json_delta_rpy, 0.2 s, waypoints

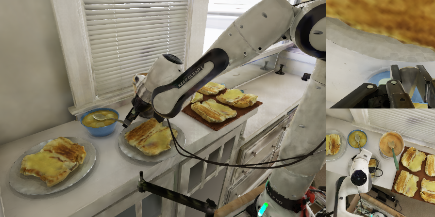R 464 401 60, 38 38 -85, -71 71 0, 22. Camera -224 604 543, 76 -41 -50, -46 -89 2

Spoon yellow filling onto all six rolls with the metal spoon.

{"arm": {"position": {"x": -25.2, "y": 30.4, "z": 32.0}, "rotation": {"roll": -0.3, "pitch": 0.6, "yaw": 0.0}, "grip": 0.00}}
